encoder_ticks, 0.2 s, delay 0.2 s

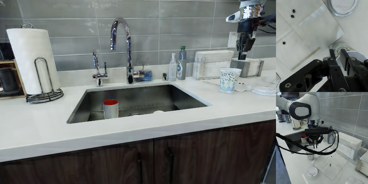R joints -9 0 -16 -119 1 119 -73, 489 -235 164, -2 1 -100, -72 69 2, 17. Camera 123 531 231, 85 -43 -32, -46 -89 -4
1941,2048,1864,691,2057,3402,1213,17

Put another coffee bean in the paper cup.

1861,2266,1840,823,2147,3480,1117,24
